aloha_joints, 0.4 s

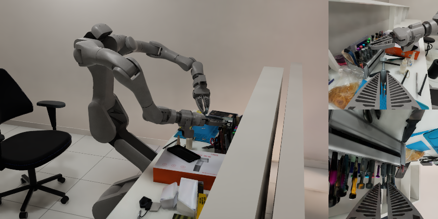R joints 10 -28 -153 -99 -94 -46 33, 656 31 156, 78 58 -23, -61 78 -11, 15. L joints 58 80 42 -104 -55 10 -44, 535 170 159, 36 -77 -53, -90 -43 0, 13. Camera 964 -1665 852, -32 88 -34, 94 34 0
[1.019, 1.404, 0.729, -1.807, -0.967, 0.179, -0.769, 0.11, 0.172, -0.481, -2.672, -1.726, -1.644, -0.803, 0.581, 0.12]

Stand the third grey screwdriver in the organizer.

[1.019, 1.404, 0.729, -1.807, -0.967, 0.179, -0.769, 0.00, 0.161, -0.471, -2.671, -1.714, -1.654, -0.809, 0.595, 0.21]
